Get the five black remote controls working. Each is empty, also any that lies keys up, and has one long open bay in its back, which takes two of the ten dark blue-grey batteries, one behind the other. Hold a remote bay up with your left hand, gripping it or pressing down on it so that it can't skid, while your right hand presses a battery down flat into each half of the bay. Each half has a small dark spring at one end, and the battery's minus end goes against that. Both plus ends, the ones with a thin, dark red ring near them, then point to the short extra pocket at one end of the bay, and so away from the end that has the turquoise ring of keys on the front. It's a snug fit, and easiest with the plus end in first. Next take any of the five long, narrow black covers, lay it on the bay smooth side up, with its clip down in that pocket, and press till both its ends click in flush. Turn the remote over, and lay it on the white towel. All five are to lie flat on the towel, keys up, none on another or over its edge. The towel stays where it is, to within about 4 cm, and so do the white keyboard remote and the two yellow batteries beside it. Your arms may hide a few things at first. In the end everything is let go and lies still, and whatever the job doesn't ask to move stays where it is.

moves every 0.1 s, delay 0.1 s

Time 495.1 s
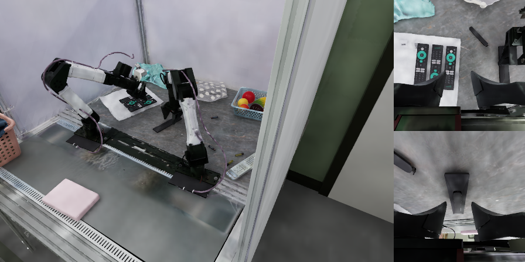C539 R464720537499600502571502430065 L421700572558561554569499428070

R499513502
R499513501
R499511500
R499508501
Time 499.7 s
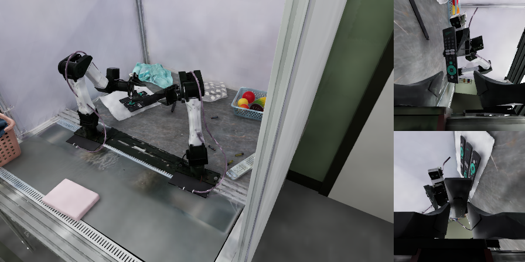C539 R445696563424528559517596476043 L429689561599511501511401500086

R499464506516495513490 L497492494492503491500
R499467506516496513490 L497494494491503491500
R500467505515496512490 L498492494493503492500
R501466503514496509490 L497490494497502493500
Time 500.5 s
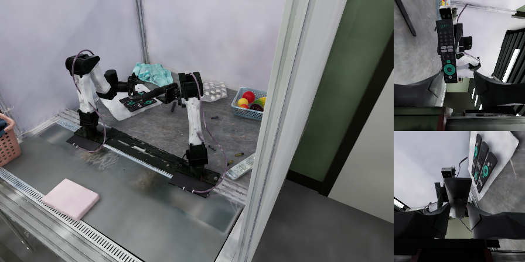C539 R444693566420512559504599485043 L430686560600499500499401510086

R504475499510497502490 L498501497
R504477500509498502490 L498502498
R503479501508499501490 L499502500
R502483501506499501490 L499502501
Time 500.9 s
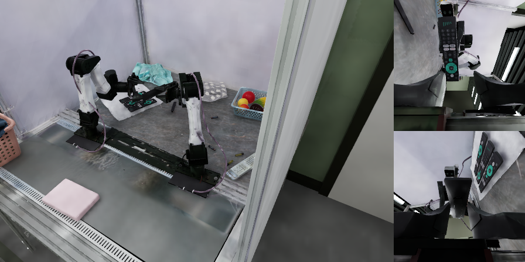C539 R444690566419508558502599489043 L429685559600498497498401510086

R500486501504500500490 L499502501
R500488501
R500489502
R500490502
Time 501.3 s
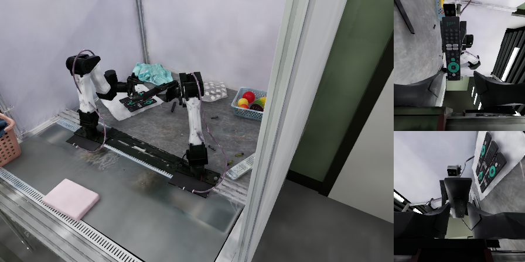C539 R444688566419506558502600492043 L429685558600498498499401511086

R500492502
R500497501
R500502501
R500506501
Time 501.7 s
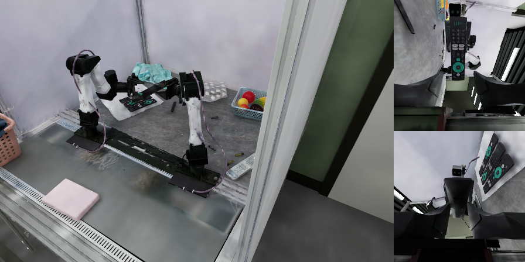C539 R444685566418504558501600495043 L429685558600498498499401511086

R500506501
R500505500
R500505500
R500504500
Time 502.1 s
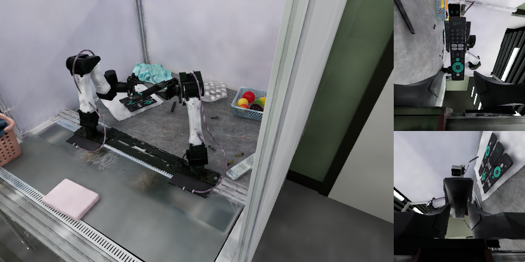C539 R444685566418504558501600494043 L429685558600498498499401511086

R500503500
R500503500
R500503500
R500503499 L507501501
R500503499 L513501502500501500500
R500503499 L518501502
R500503499 L520499502
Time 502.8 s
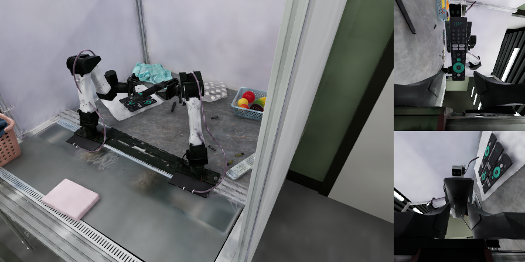C539 R444685566419505558501600494043 L429686559600499498499401511086

R500502499 L519495504
R500502499 L514492507504499498500
R500502499 L513492507503499498500
R500502499 L514492506503499498500
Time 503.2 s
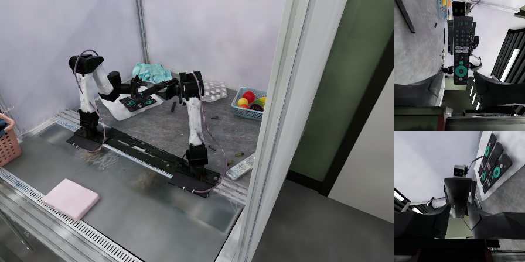C539 R444685566419505558502600494043 L433688558600500496500401514086

R500502499 L516491505504500498500
R500502499 L516490504504500498500
R500502499 L514490505504500498500
R500502500 L511492505503500498500
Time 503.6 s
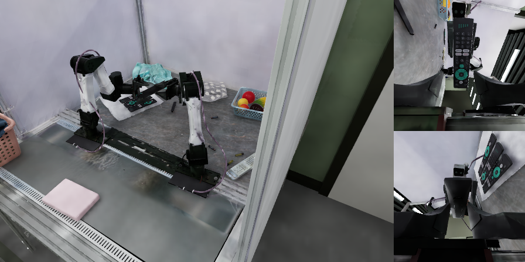C539 R444685566419505558502600494043 L436688558600500496500401513086

R500502499 L508492505503500498500
R500502499 L507492505503500498500
R500502500 L507491504503500498500
L506490504504500498500
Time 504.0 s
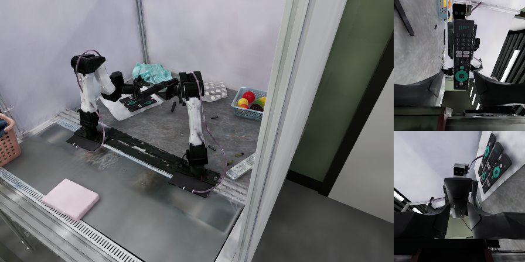C539 R444686566419505558502600494043 L437688558600500497500401514086

L505491503503500498500
L503494502
L501496501
L501497500
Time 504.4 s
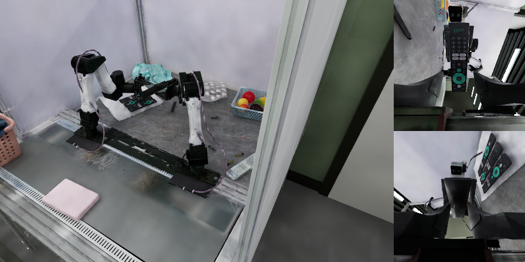C539 R444686566419505558502600494043 L438687559600499497499401511086

L500498500
L500498500
hold
hold
hold
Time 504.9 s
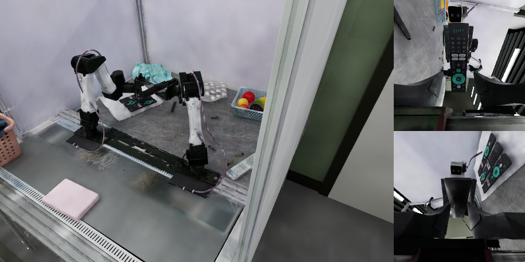C539 R444686566419505558502600494043 L438686559600499497499401511086

L500499500501500500460
L500499500501500500460
L500499500501500500460
L500499499500500500460
